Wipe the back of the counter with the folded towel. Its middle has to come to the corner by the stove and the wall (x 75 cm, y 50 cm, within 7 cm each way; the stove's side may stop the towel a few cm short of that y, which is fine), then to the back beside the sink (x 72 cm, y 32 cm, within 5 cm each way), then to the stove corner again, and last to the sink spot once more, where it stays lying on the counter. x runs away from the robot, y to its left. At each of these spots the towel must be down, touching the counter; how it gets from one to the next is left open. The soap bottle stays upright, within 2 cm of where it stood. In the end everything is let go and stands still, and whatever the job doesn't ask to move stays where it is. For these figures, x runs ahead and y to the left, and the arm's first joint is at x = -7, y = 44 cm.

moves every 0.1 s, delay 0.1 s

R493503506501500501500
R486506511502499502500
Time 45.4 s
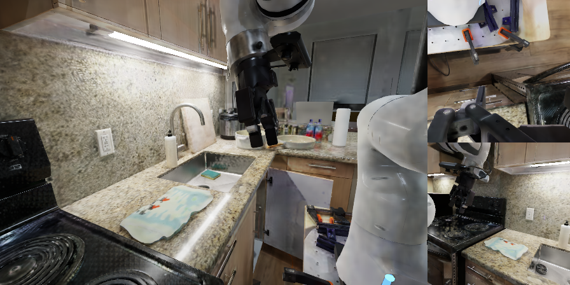C514 R526527340515594469445482418088e624445316

R473513523505499503500
R463518532506498503500
R450525545509497504500
R440529554510496504500
R432531560511496504500
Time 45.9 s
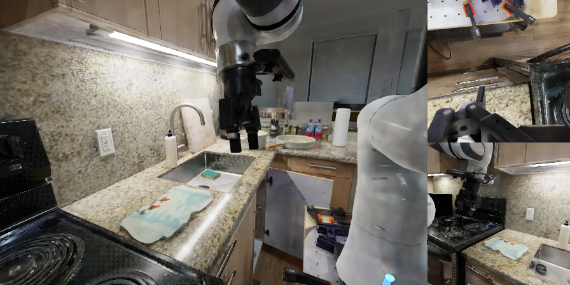C514 R515532348508597476447484417088e617441319

R428532563511496504500
R427533565511496504500
R426533565511496504500
R425533565512497505500
R425533565512497505500
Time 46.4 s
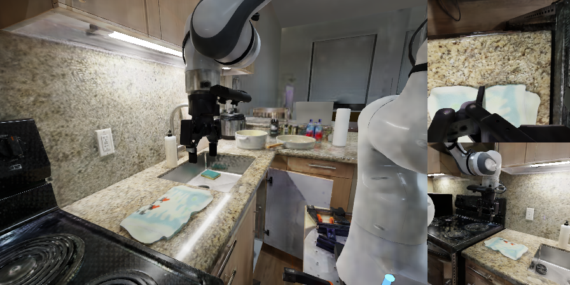C514 R491544369499600490450491414088e593434329

R432531559511497504500
R438528553509497504500
R450522543508498503500
R459516535506498503500
R473508523504498501500
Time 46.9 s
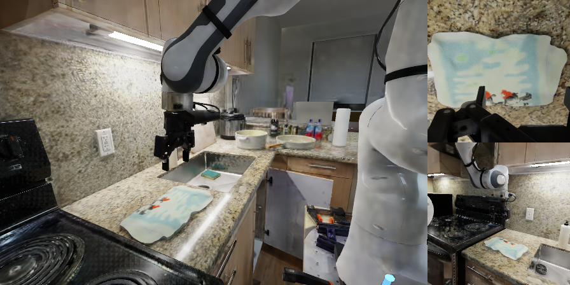C514 R468555388492600502451498413088e570434339

R484502515503499501500
R491498510
R495496507
R496496506
R497497506
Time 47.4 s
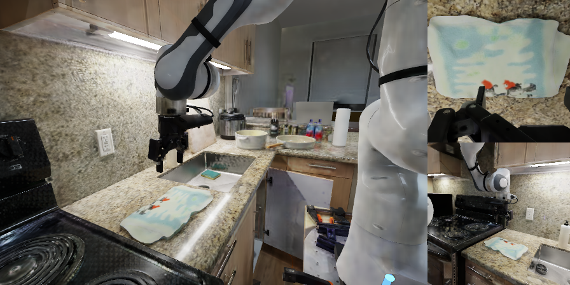C514 R465556390491600503452499412088e565436342

R497498505
R498499503
R498500502
R499501500
hold
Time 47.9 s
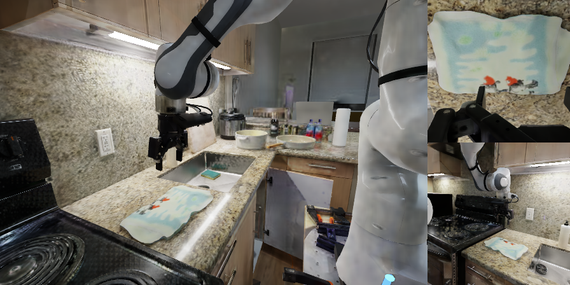C514 R464555392491599505453500412088e565436342

hold
hold
hold
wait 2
R498511503
R495522506500501499500
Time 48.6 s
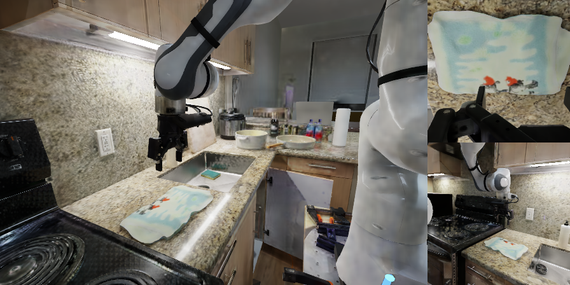C514 R464556392491599505452500412088e563436342

R491543511499501498500
R487559516498501497500
R483571520498501496500
R480576522498501496500
R480572521498501497500
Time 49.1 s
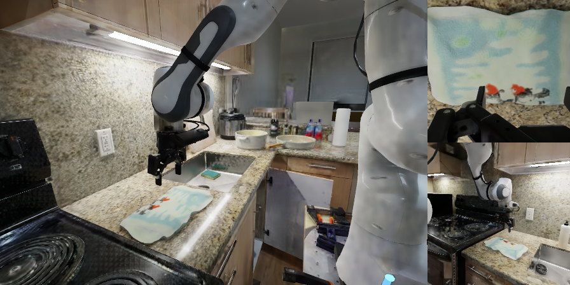C514 R461572395493600504451500413088e553441348

R481566520
R486554515
R490544510
R494529506
R496518504
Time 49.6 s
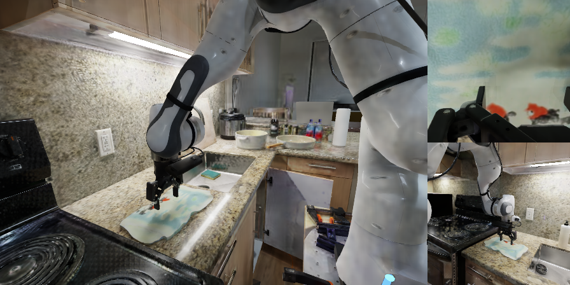C514 R457595400496600503450500414088e538452357

R497510503
R498506502
R499505502
R500505502
R500504501
R500504501
R500504501
R500504501
R500504501
R500504501
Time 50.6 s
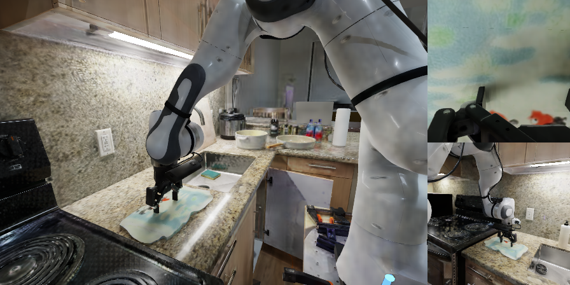C514 R456598400495600503450500413088e535455358

R500504501
R500504501
R501504501
R501504501
R501504501
R497509502
R493514503
R485514504
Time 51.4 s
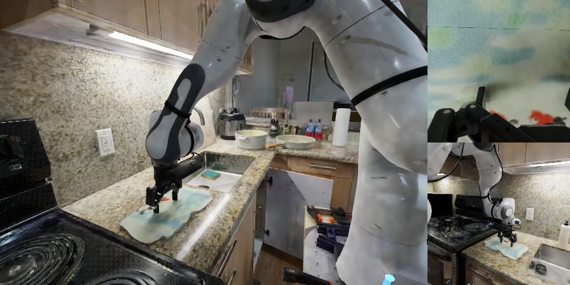C514 R455598401495600503450500413088e534456358

R479514505500499500500
R470514506500498500500
R465515506501497500500
R461515505500497500500
R459515505500497500500
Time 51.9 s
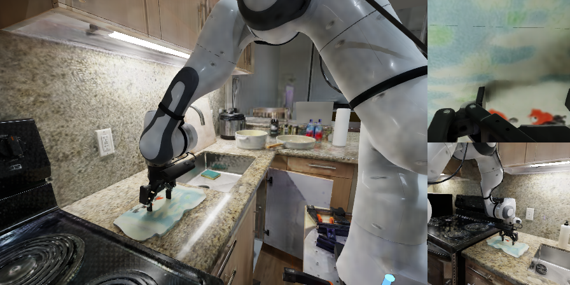C514 R447598404492600504452500413088e532458359

R459516505500497500500
R458516504500497500500
R458516504500497500500
R458517504500496500500
R458517504500496500500
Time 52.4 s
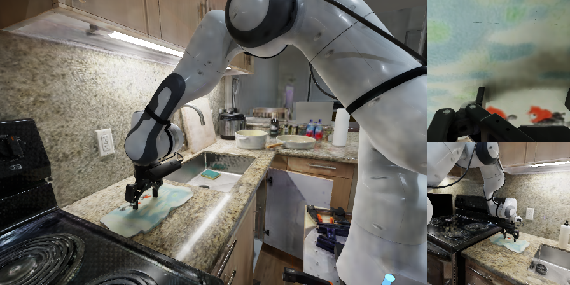C514 R434598407489599505454500411088e526465361

R458517504500496500500
R459517506500497500500
R460518509500497500500
R460518509501497500500
R459518510501496500500
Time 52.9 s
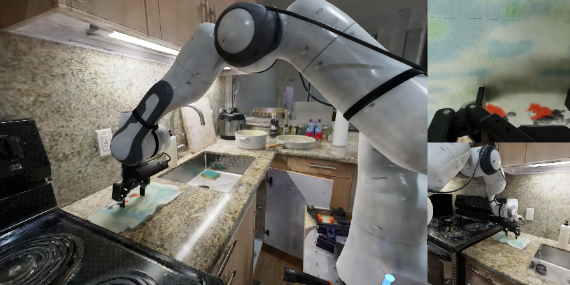C514 R419598411485599506457499410088e520475363

R458518508501496500500
R457518507501496500500
R456518505501496500500
R455518503501496501500
R458518500501497502500
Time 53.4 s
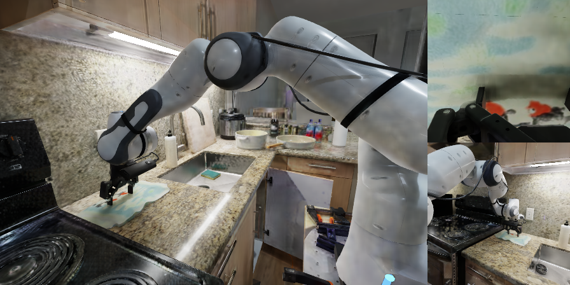C514 R405598415482598507461499408088e515486364

R461518498502497503500
R469514496502498503500
R475510495502498503500
R487512499
R495513505
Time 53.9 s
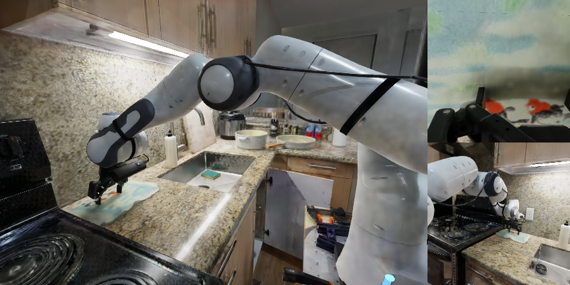C514 R395598416476597509462499407088e513494365

R504513515
R510512525
R516512535
R521513542
R525513544
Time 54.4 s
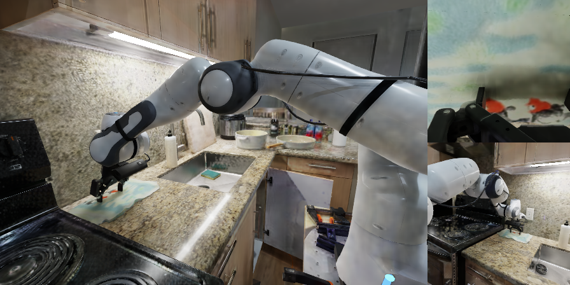C514 R396598422475596510463499407088e513496368

R526514542
R526514540499499497500
R525514536499499497500
R521514526499499497500
R520514522498499496500
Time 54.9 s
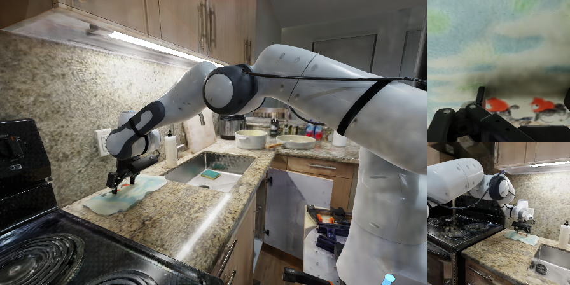C514 R401598436474596511463500407088e516498373

R518514519498500496500
R518514518498500496500
R518513517498500496500
R517513514498499496500
R516512512498499496500
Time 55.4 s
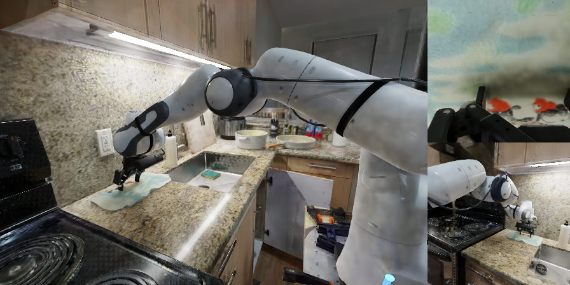C514 R403598442473596511463500407088e517499376

R516511510498499496500
R516510510498499496500
R516509510498500496500
R515508508498500496500
R513508505498499496500
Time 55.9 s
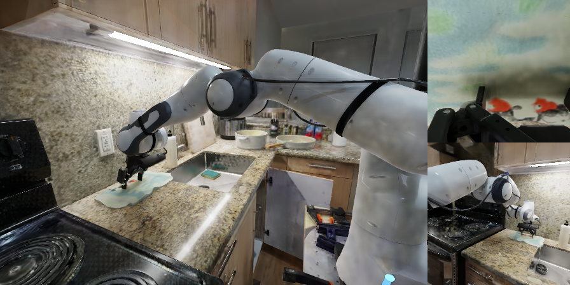C514 R405598446473596511463500407088e518500377

R512508503498499496500
R511508501498499496500
R511508501498499496500
R510508501498499496500
R510507501498499496500
R510507501498499496500
R510507501498499496500
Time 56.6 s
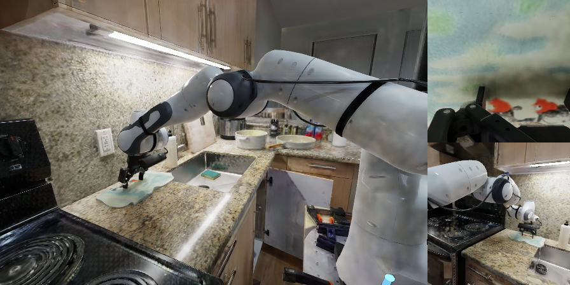C514 R406598447473596511463500407088e518500378

R510507501498499496500
R510507501498499496500
R510508501498499496500
R510508501498499496500
R510508501498499496500
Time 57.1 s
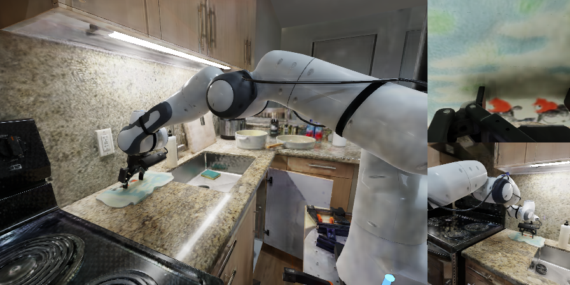C514 R406598447474596511463500407088e518500377

R508510495498499496500
R505512490498499497500
R500512479498499497500
R495512468498499497500
R490512457498500497500
R485512448498500496500
R485512443498500496500
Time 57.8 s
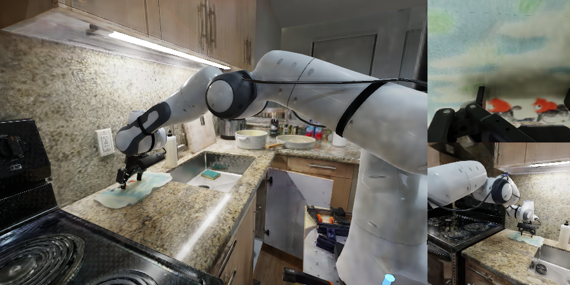C514 R403598443473596510464500407088e517500376

R487512443498501496500
R489513444499501496500
R492512446499502495500
R493512447499502495500
R494512447498502495500
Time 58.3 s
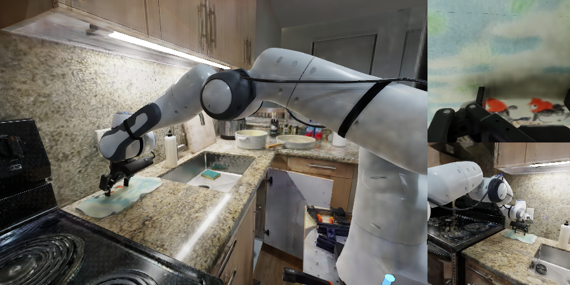C514 R394598427472596510464500407088e514500370

R496512451498501495500
R498512455499501495500
R501512461499501495500
R504512466499502495500
R509513478499502495500
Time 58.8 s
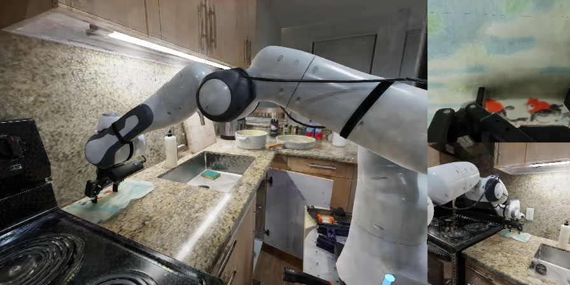C514 R389598417472596510465499406088e511500365

R514514489499502495500
R520513500499502495500
R525513511499502495500
R530513521498502495500
R534513531498502495500
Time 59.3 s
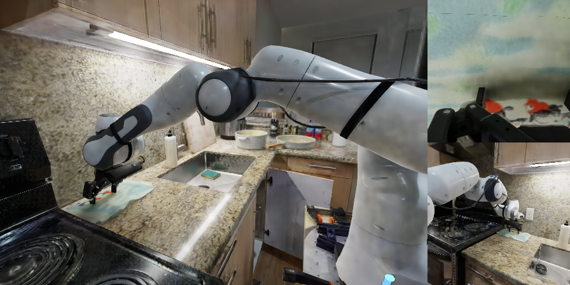C514 R389598417472596510464499407088e511500365

R538513537499501495500
R539513538499500495500
R538514536498500494500
R537514534498500494500
R537514533498500494500
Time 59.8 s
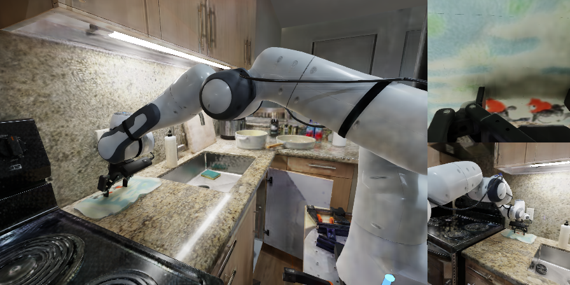C514 R396598430472595511463500407088e514500370

R535514531498499495500
R531515523498499495500
R528514520498499495500
R525514516498499495500
R524514514498499495500
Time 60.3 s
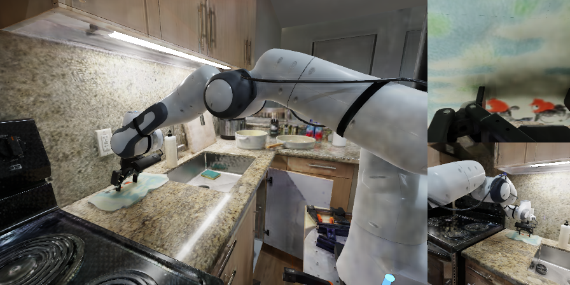C514 R402598441472595511463500407088e517500375

R522513513497500495500
R520513510497500495500
R519512509497499495500
R517510508498499495500
R517509509498499495500
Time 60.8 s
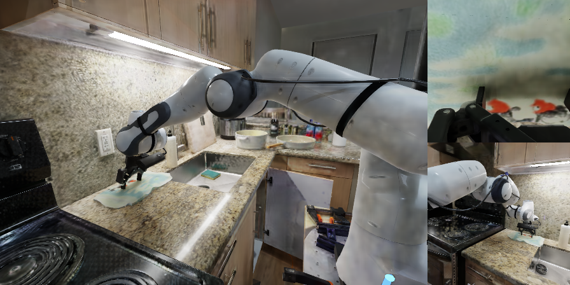C514 R404598445473596511463500407088e518500377

R517508509498500495500
R516508508498500496500
R514508506498499496500
R512508503498499496500
R511508501498499496500
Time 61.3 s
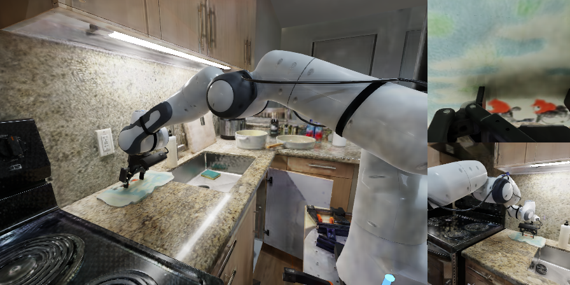C514 R406598448473596511463500407088e518500378

R510508500498499496500
R510508500498499496500
R510507500498499496500
R510507500498499496500
R510507500498499496500
R510507500498499496500
R510507500498499496500
R510507500498499496500
R510507500498499496500
R510507500498499496500
R510500500498499496500
R510492500498499496500
R512478500498499496500
R513463499498499496500
R517444495498500497500
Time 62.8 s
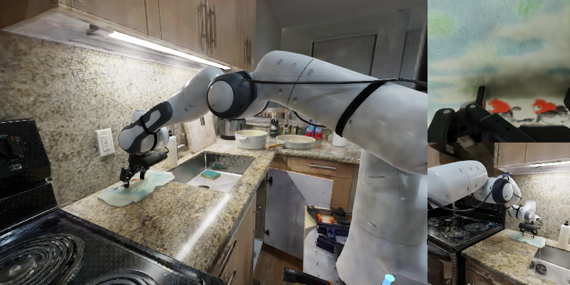C514 R407597448474596511463500407088e519499378

R520427491498500497500
R527423484498499496500
R534425478498499496500
R537439476497499496500
R538453476497499496500
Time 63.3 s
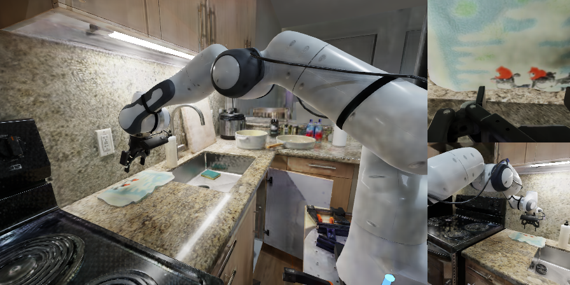C514 R410576449473596512463501407088e522486376

R532469479497499496500
R525480482497500496500
R519486485498500497500
R514489487498500498500
R512488489
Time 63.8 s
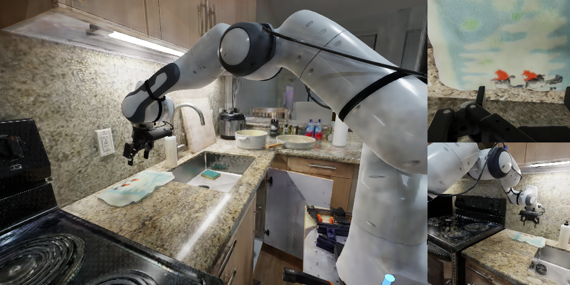C514 R415572446476596510463501407088e526476374

R510486491
R508485492
R507488494
R505493495
R503498497
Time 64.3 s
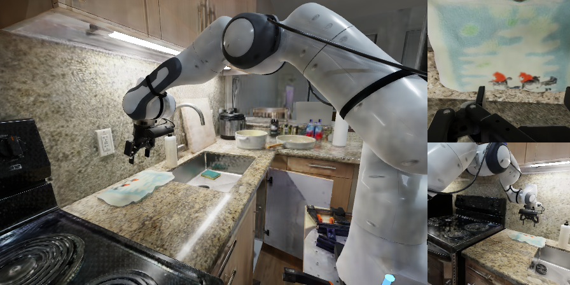C514 R417568444476597510463500407088e528472373

R501502499
R499503501
R498503502
R497502502
R497501502
